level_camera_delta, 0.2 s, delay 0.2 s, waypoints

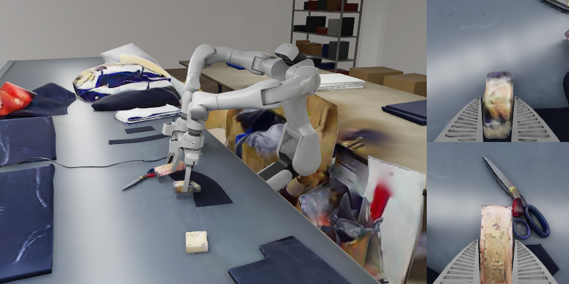R -203 749 1716, -31 94 -15, -45 0 90, 60. L -119 753 1517, -16 99 0, -1 0 100, 56. Camera 812, 0 34 94, 100 0 0

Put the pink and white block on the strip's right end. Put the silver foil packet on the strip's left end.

R500500500500500500459 L498498501500500501460
